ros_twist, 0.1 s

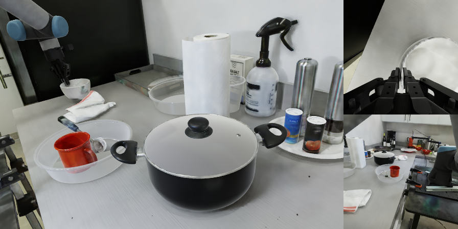R 488 498 85, 7 -17 -98, 42 -89 18, 6. Camera 259 -679 392, 51 74 -44, 79 -60 -9

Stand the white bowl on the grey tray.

twist: {linear: {x: 0.004, y: 0.002, z: 0.018}, angular: {x: 0.00, y: 0.00, z: 0.00}}
gripper: {position: 0.000}
